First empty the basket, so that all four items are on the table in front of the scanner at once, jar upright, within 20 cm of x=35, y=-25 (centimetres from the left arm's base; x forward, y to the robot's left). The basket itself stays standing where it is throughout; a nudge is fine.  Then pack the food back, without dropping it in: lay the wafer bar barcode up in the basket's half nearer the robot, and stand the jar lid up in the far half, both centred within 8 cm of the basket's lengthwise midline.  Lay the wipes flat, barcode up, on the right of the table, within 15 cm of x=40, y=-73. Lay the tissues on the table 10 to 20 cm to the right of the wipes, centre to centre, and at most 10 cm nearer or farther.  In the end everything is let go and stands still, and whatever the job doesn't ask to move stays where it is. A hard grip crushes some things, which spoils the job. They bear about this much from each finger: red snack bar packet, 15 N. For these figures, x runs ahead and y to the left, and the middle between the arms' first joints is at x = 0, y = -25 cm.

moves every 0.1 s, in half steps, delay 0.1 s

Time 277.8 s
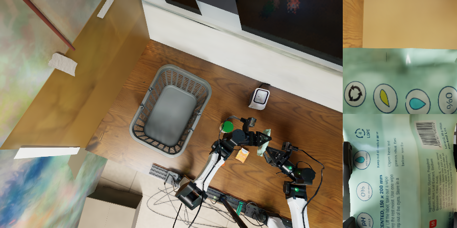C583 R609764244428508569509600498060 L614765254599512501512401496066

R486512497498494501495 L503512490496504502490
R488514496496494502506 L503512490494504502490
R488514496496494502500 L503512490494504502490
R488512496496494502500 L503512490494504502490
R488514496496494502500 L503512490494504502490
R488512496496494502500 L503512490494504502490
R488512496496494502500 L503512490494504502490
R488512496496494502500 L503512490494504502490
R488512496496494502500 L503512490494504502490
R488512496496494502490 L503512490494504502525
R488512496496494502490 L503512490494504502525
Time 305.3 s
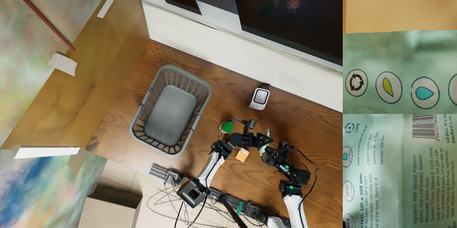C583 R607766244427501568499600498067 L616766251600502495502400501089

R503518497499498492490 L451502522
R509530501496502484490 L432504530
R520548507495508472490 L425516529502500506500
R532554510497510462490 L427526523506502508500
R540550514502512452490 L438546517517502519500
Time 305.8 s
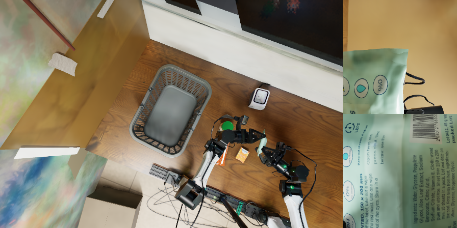C583 R607776243427516566509599486067 L604766257600503500503400500089

R544550518506512446490 L450562514528500525500
R545554520505510444490 L461562512542502528500
R548558521502508443490 L467554514551502529500
R550566523498506442490 L473544518555504529500
R552566522495504441490 L477532527562504529500
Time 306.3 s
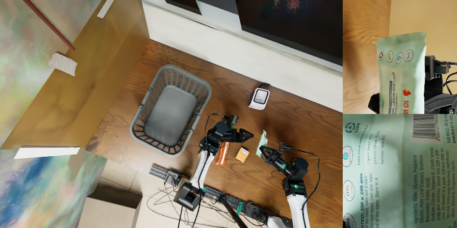C583 R614789243438542566538590478067 L596782258597526500526404491089

R554564521493504442490 L477532533560506529500
R554564521492502443490 L476538536557506533500
R553564517490500444490 L477544538554508536500
R552566515487500443490 L477552540548508539500
R551568514485498443490 L477554540547510541500
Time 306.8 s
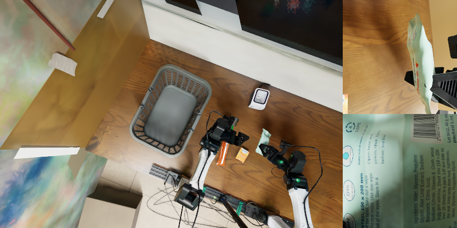C583 R622801245456567560565570470067 L592790259589546503544418464089

R548568513483498444490 L478552537544510543500
R548570511482496445490 L480552536542512543500
R549570508480496446490 L481552534540514544500
R549572508478496446490 L481552532535516544500
R551572507478496446490 L483552527532518545500
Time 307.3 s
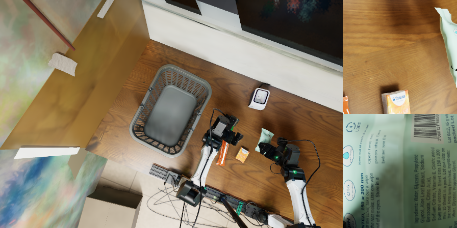C583 R629815246478585548585541466067 L587799263574567509559442444089

R550576505478496446490 L483550527532518545500
R551576503476496447490 L482550525531520548500
R550580501478498453490 L480550525529520549500
R546578501482498457490 L478548526528520547500
R534556499487500469490 L483536522521514535500
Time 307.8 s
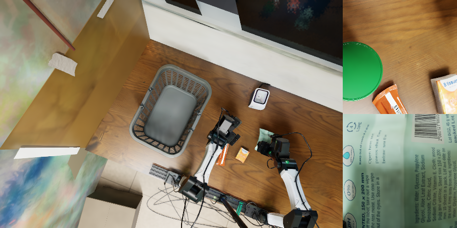C583 R636829247500593536594512468067 L583807265555583513563470428089

R524554495490500476490 L484532519517512532500
R518554492491502484490 L486528519515510531500
R515560489491502489490 L489530515512510530500
R512562478487502490490 L491526515511508526500
R509558475488502492490 L491524515507508523500
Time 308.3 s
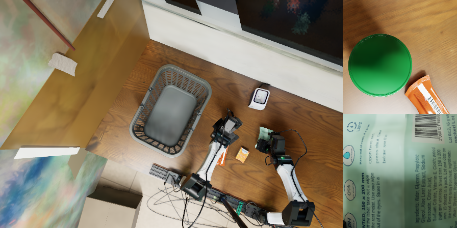C583 R639836249508593535595504469067 L581811267542589518561487422089

R507552475489504494490 L492520512506506519500
R505550476490504496490 L494518511505506517500
R505550474490504496490 L495518509504504516500
R505550474490504496490 L497518510504504516500
R505550474490504496490 L497518508504504516500
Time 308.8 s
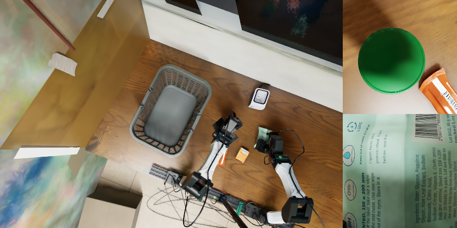C583 R639840249509593535595503469067 L579813268535592519558495419089

R503546475490504496490 L497516508502504514500
R502540473490504496490 L499514507500502511500
R502534473490504496490 L500510506500502506500
R505530474490504497490 L502510506
R505530476490504497490 L502510504
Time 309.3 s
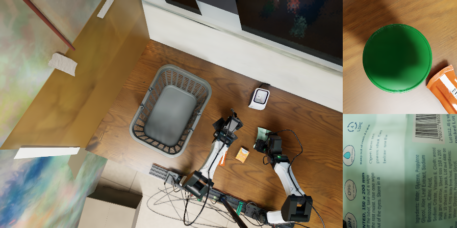C583 R639842249509593535595502469067 L579814268532593520557498418089

R505530476490504497490 L502510504
R505530476490504497490 L502508504
R504526479492504497490 L502504504
R504514488
R503508492
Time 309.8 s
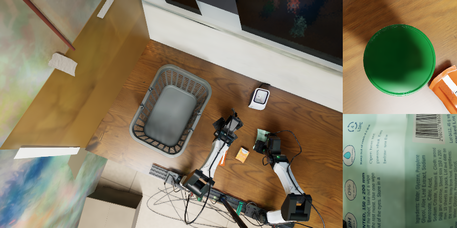C583 R639844247510594532595500469067 L579815269531593520557499418089

R503508492
R503508492
R501508493
R501508493
R501508493
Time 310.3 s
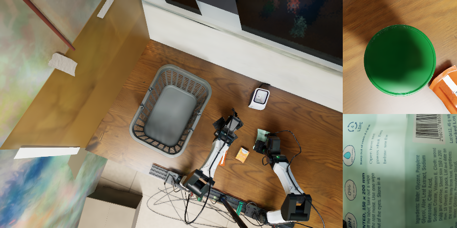C583 R639845247511594532595500468067 L579815269531593520557499418089

R501506493
R500506494497500499525
R500506494498500501525
R500504496498498501515
R497490510
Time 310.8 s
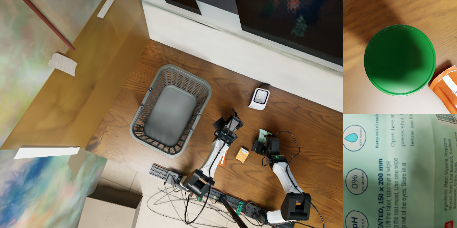C583 R640847245512595530595498467090 L579815269531593520557499418089

R496490510
R495490509
R497466510
R497440508
R495406515507498501500
R494376528513498501500
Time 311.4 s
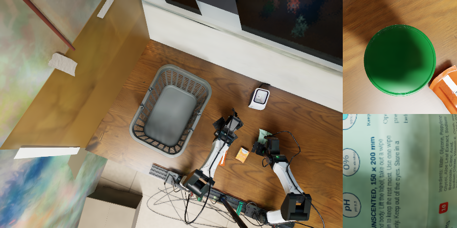C583 R639845241511597521595496468090 L579815269531593520557499418089

R484376535520502501500
R474398530522504500500
R454432508515510500500
R442450496513514499500
R436454492513520499484
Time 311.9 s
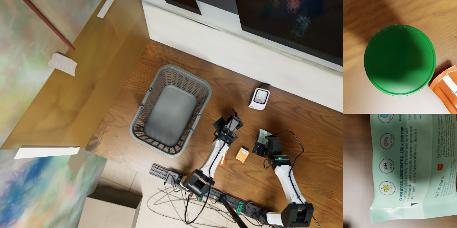C583 R633833241512597523594497467090 L579815269531593520557499418089

R436460485513524499484
R437470478513526499492
R441478477513526499500
R465480482511522500500
R472480484511522500500
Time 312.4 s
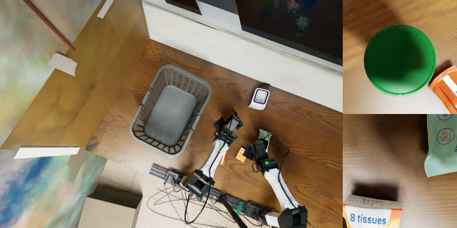C583 R618832236515596524591496460075 L579815269531593520557499418089

R472480484511520500500
R472480484511518500500
R476480488511514500500
R484480492511514500500
R486480493511512500500
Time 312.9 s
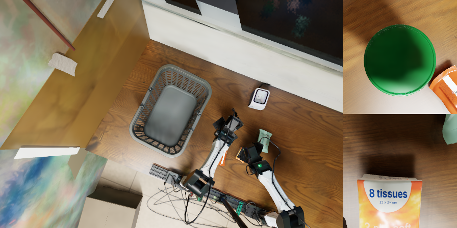C583 R613832233517596524588496453075 L579815269531593520557499418089

R486480493511510500500
R487478495511510500500
R489478494511508500500
R489478494509508501500
R492478497509508501500
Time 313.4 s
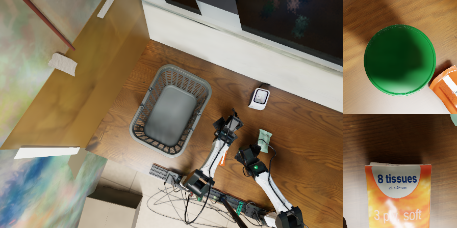C583 R609832231518595524586496450075 L579815269531593520557499418089

R496478500509506501500
R499478503509504501500
R502478504509504501500
R502478504509504501500
R502478504508502499500
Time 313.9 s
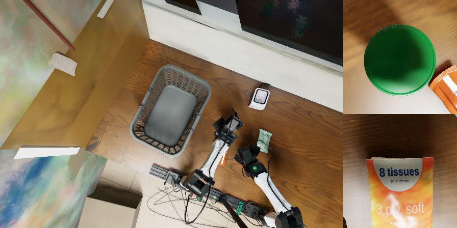C583 R609832231519595524585497448075 L579815269531593520557499418089

R502482504506502500500
R501490502
R502496499
hold
hold
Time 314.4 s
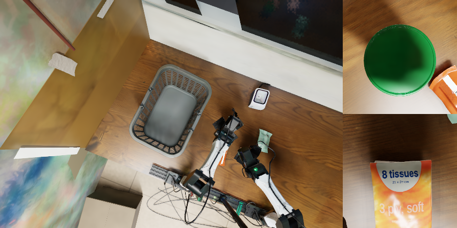C583 R609830231519594527585498447075 L579815269531593520557499418089

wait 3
R501510502 L505512502
R500520504 L509522507
R501536508 L518542512
R502550510 L521556513
R504546505 L512548504
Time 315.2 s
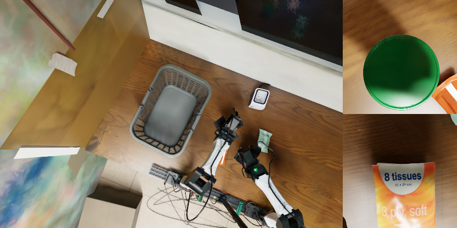C583 R608832232518594530585501447075 L582819272532592521556500417089

R506554498492498497500 L504550498495498504500
R503552501495498498500 L501550497495496504500
R502554499495498498500 L503554497495496504500
R503550497492498497500 L500552494495496504500
R506542498492498497500 L497546493495496504500
